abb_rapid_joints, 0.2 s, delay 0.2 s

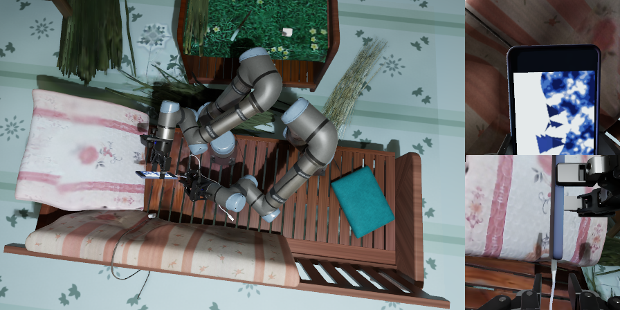R joints 52 -103 -116 -18 31 24, -212 394 271, 32 84 -43, 89 -12 43, 30. L joints 31 -57 -149 -11 135 19, -222 493 322, -90 11 -42, 39 64 -66, 79. Camera -464 137 1750, 25 3 -97, 12 -99 0
T_ROB_R: MoveAbsJ [51.6,-103.2,-115.9,-18.3,31.0,24.4], vmax, fine, tool0;
T_ROB_R: g_MoveTo 30.4;
T_ROB_L: MoveAbsJ [31.4,-57.2,-148.7,-11.3,135.3,18.8], vmax, fine, tool0;
T_ROB_L: g_MoveTo 79.2;

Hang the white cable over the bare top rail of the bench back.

T_ROB_R: MoveAbsJ [50.1,-104.9,-115.0,-15.4,32.1,22.4], vmax, fine, tool0;
T_ROB_R: g_MoveTo 23.7;
T_ROB_L: g_MoveTo 38.7;
